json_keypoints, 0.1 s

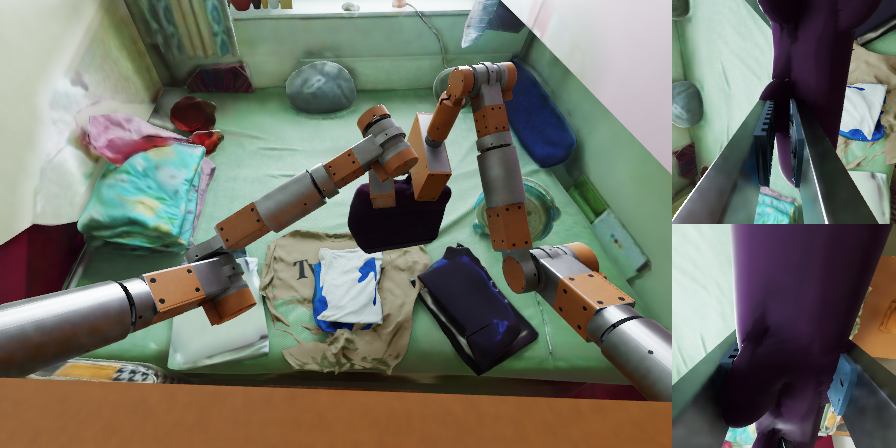R 587 -157 472, 13 7 -99, -99 -4 -13, 33. L 586 -87 501, 47 -17 -87, -88 -8 -46, 9. Base. Camera 61 0 1022, 61 2 -79, 3 -100 -1
{"right": {"points": [570.9, -165.4, 590.3, 613.0, -155.5, 475.2, 560.2, -157.8, 468.1]}, "left": {"points": [530.2, -67.0, 605.1, 573.3, -88.5, 494.2, 598.8, -86.1, 507.5]}, "base": [0.0, 0.0, 0.000]}

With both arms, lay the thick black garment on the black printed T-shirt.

{"right": {"points": [572.6, -172.8, 591.1, 598.3, -164.4, 473.8, 578.5, -165.2, 471.1]}, "left": {"points": [532.0, -74.4, 605.4, 579.1, -96.1, 496.7, 596.8, -94.5, 505.9]}, "base": [0.0, 0.0, -0.001]}
